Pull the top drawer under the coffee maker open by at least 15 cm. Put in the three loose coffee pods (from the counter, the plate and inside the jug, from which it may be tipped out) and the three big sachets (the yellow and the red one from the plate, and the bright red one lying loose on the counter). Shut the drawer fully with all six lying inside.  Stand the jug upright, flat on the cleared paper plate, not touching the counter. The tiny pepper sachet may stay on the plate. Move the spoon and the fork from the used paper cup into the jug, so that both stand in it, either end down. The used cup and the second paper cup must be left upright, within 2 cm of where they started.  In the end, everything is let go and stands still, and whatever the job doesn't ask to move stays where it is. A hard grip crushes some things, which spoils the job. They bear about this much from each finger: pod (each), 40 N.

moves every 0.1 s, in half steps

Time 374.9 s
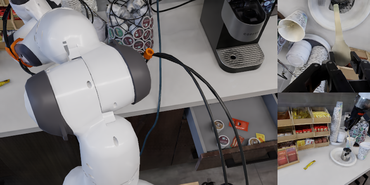C555 R424712456499592539403509476033e479612335

R488504489511500501490
R486504490511500503490
R487502492511500503490
R490500495511500501490
R492498496509500501490
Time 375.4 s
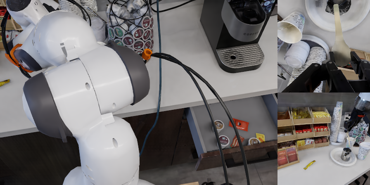C555 R422714454499592540403509477033e479611334

R496496499509500501490
R496494501509500501490
R496494501509500501490
R496494501509500501490
R498496501507500502490
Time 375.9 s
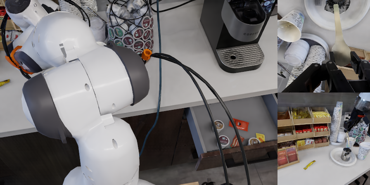C555 R421713454498591542403509477033e478611334

hold
R504498501
R505500503
R505500503
hold
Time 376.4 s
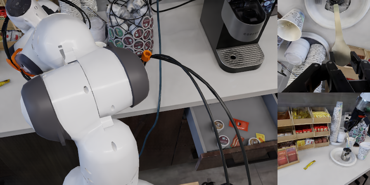C555 R422713454498590544403509477033e478611333

hold
hold
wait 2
R494526502
R489552506
R483578507
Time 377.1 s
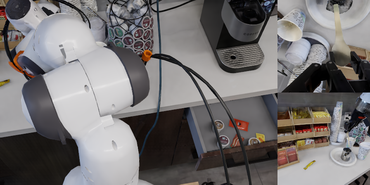C555 R422714454499589545403511477033e478611333

R478594511
R482600508
R487594504
R490582503
R492566501
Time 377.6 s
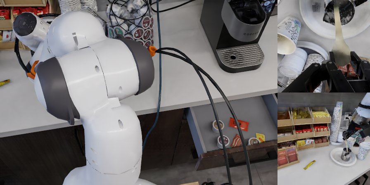C555 R422730454499590544403510477033e481615344

R492550501
R492542501
R492536501
R494534500
R493532498
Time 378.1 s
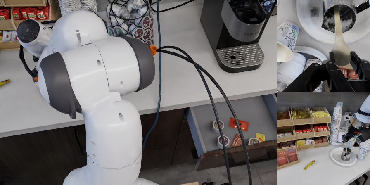C555 R422736453498590544403510477033e481617347

R495532497
R495532497
R496530499
R494526500
R492520502
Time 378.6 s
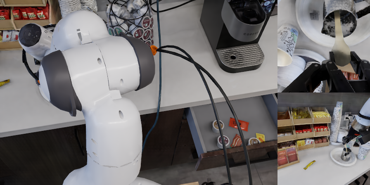C555 R422739453498590544403509477033e482617349

R492516502
R492514502
R493514504
R493514504
R493512504
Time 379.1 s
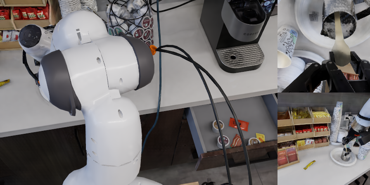C555 R422740452498590544403509477033e481618349

R494508506
R496502508
R498500507
R499498504
hold
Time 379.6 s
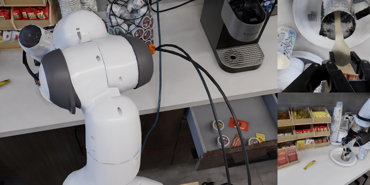C555 R421741453498590543403509477033e481619350

hold
hold
hold
R499500498499500498515
R499500498499500498515
R502500499499500498515
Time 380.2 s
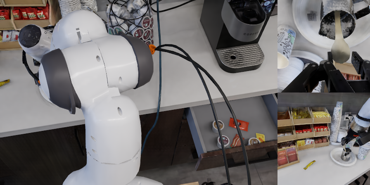C555 R421741453498590544403509477043e481619351

R502500499499500498509
hold
hold
hold
hold
hold
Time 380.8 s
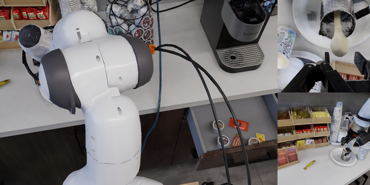C555 R421741453498590543403509477048e481618350

hold
hold
R501462491499496496500
R501426483498490494500
R515410482496478487500
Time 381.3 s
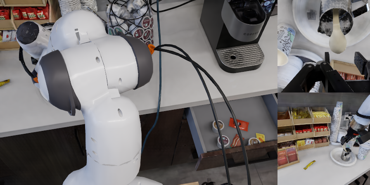C555 R420737453498591542404510474048e481617349

R533406485494468481500
R556422490492460475500
R570440494491456473500
R578458502490454474490
R580468506490454474490
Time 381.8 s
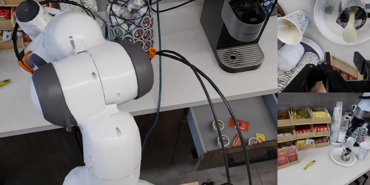C555 R428724454501593537416521450042e481613339

R580478512490454474493
R575482518490454474500
R574490522490454476500
R571494525488454476500
R570502528488454476500
